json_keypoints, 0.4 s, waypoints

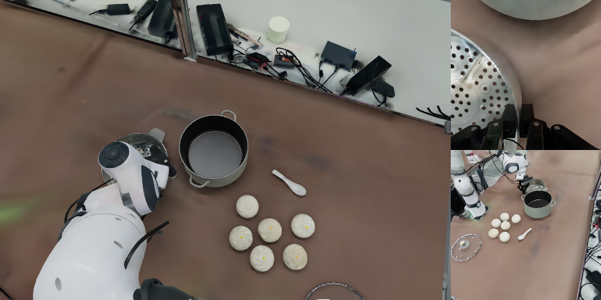R 351 353 59, 0 1 -100, -51 -86 0, 3. Camera 253 40 953, 34 13 -93, 34 -94 -1
{"arm": {"points": [351.9, 352.0, 179.3, 357.2, 362.4, 59.3, 345.6, 343.0, 59.3]}}

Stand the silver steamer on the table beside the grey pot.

{"arm": {"points": [352.2, 353.8, 180.4, 357.1, 363.3, 60.5, 346.9, 346.1, 60.4]}}
